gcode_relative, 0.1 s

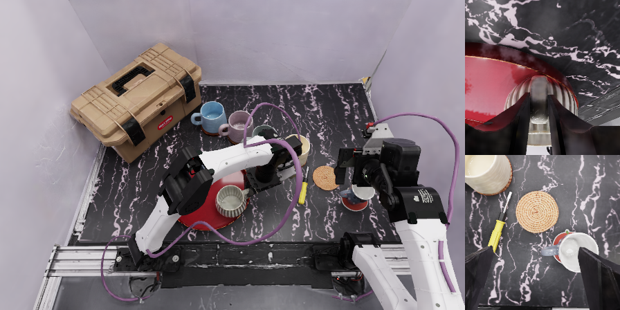R 209 -305 204, 77 0 -64, 0 -100 -1, 90. L 203 -17 64, -4 9 -100, -91 -41 0, 16. Camera -126 22 852, 51 2 -86, 0 -100 -3

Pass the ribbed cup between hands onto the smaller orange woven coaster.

T1 G91 G1 X0.0 Y0.0 Z0.0 A0.0 B0.0 C0.0 S91.1
T2 G91 G1 X0.8 Y-1.2 Z9.3 A-0.1 B-0.1 C0.0 S0.0
